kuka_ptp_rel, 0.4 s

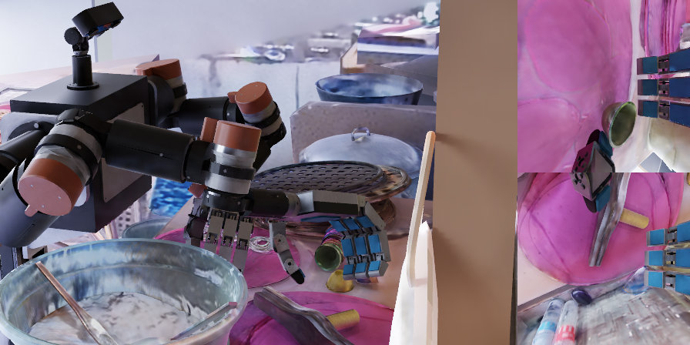R joints -138 -70 -71 56 -132 -53 67, 613 -320 174, 18 -32 -93, -88 -47 -1, 74, tips -100 -53 143, -123 -146 145, -94 -160 142, -66 -176 139. L joints -10 103 -155 101 41 -57 28, 298 -73 39, -12 -41 -90, 74 -65 20, 55, tips -101 59 139, -108 129 140, -80 143 138, -51 155 133. Camera 894 -1679 825, -27 91 -32, 96 28 0

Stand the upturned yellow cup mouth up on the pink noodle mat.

R: GRIP(78.4)
L: PTP_REL {A1 -5.17, A2 -1.26, A3 -3.77, A4 4.03, A5 -5.81, A6 0.33, A7 2.14}
L: GRIP(62.2)
L: SET_index({index_x -1.8, index_y 2.8, index_z 0.8})
L: SET_middle({middle_x -1.7, middle_y 3.0, middle_z 0.9})
L: SET_ring({ring_x -1.6, ring_y 3.0, ring_z 1.1})
